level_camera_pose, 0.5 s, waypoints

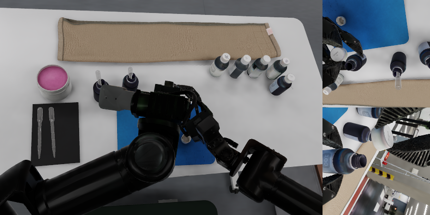R 174 769 370, -52 23 82, 75 -33 57, 48. L 150 678 300, 25 86 44, 6 -46 88, 27. Camera 855, 17 91 38, 98 -18 0
R544692343448523582575467557048 L537670325525586544506454588027

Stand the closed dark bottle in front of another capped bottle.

R546692335449516584571453552030 L541675326526587543503455589017
